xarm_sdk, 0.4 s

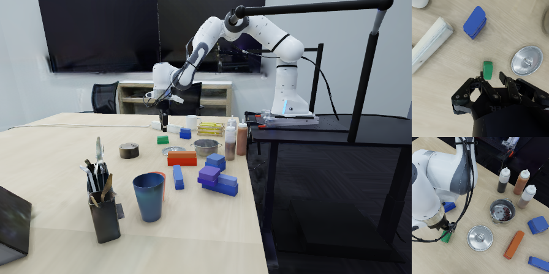R 657 177 81, 0 2 -100, -44 90 2, 50. Camera 282 1336 430, 12 -94 -31, -99 -12 0
arm.set_servo_cartesian([657.2, 177.2, 81.0, 179.0, 0.4, -153.9])
arm.set_gripper_position(486)

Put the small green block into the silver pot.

arm.set_servo_cartesian([667.3, 178.5, 78.4, 179.9, 0.1, -155.6])
arm.set_gripper_position(487)
